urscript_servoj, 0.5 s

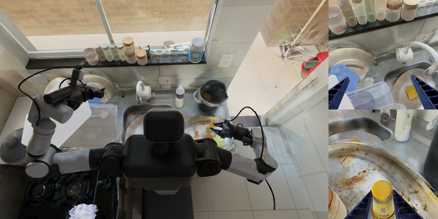R joints 24 -72 -3 -86 27 -66 -24, 269 -353 182, 46 80 -37, 87 -50 0, 33. L joints 42 94 108 -119 112 83 69, 336 327 598, 80 -19 -57, -25 -97 -2, 103. Camera -188 -35 1296, 48 1 -88, -2 -100 -2
servoj([0.4205, -1.2554, -0.0513, -1.4933, 0.4790, -1.1564, -0.4266]) # right
rq_move(174) # right
servoj([0.7313, 1.6458, 1.8772, -2.0729, 1.9566, 1.4423, 1.2040]) # left
rq_move(0) # left

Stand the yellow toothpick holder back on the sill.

servoj([0.4991, -1.2983, -0.1294, -1.5562, 0.4435, -1.1464, -0.4002]) # right
rq_move(200) # right
